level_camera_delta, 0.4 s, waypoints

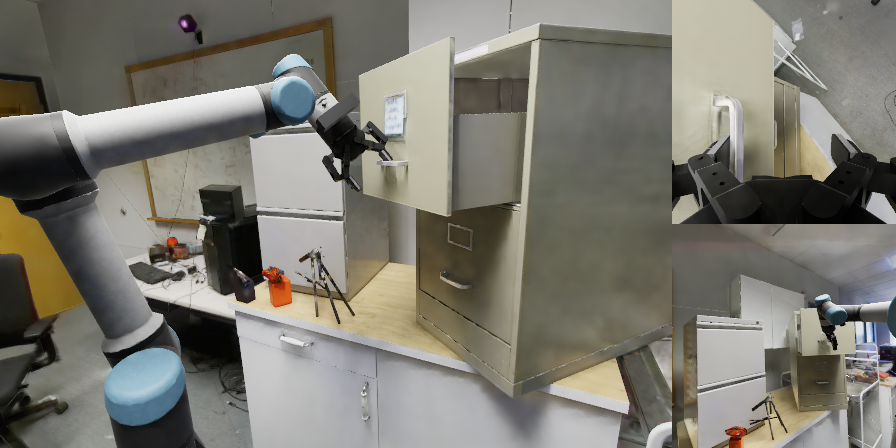R 78 81 771, 59 80 -12, -79 53 -31, 85. Camera 594, -1 23 97, 100 5 0

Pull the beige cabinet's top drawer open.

R474500490500500500501
